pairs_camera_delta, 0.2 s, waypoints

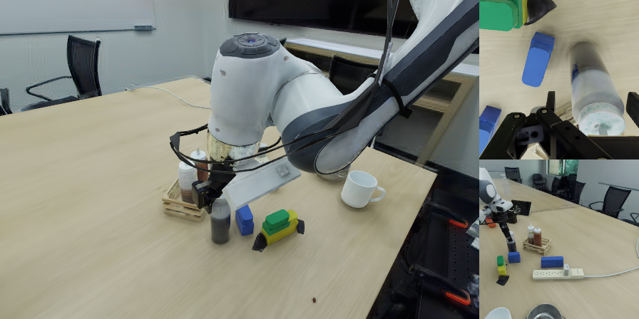R -37 97 521, -14 69 71, -82 32 -47, 73. Camera 505, 4 -82 -57

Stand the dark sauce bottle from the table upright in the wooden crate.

position x=-4 y=-1 z=-2 rotation rx=-0.4 ry=-1.2 rz=+1.0 grip=+1
